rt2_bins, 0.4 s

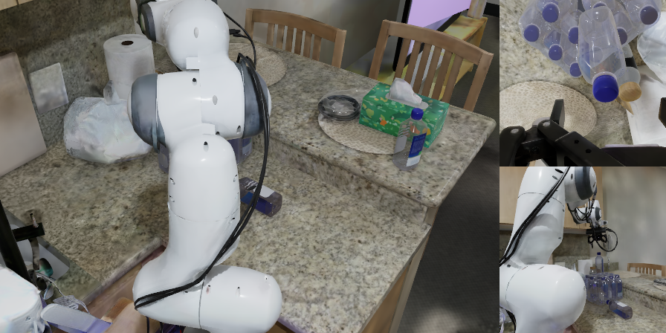R 605 384 400, 36 24 -90, -59 81 -2, 88. Camera -437 -295 984, 70 34 -62, 44 -90 0

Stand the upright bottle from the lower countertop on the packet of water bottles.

0 123 124 142 128 127 129 0
